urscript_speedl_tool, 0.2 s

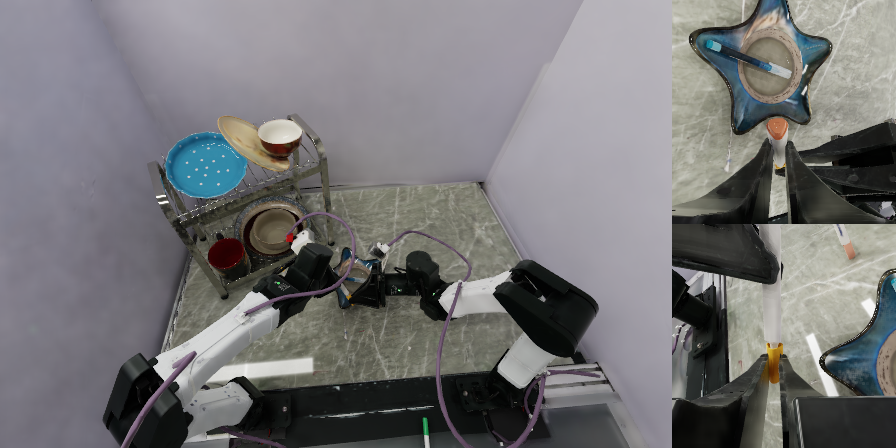R 24 720 332, -99 14 9, 15 53 83, 11. L -25 676 362, 27 68 69, 83 -52 19, 11. Camera 850, -2 78 63, 100 3 0

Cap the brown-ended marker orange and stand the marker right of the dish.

speedl(in_tool([-0.001, -0.001, 0.001, 0.00, 0.00, 0.00]), a=5) # right
rq_move(255) # right
speedl(in_tool([-0.003, 0.000, 0.000, 0.00, -0.02, 0.00]), a=5) # left
rq_move(255) # left
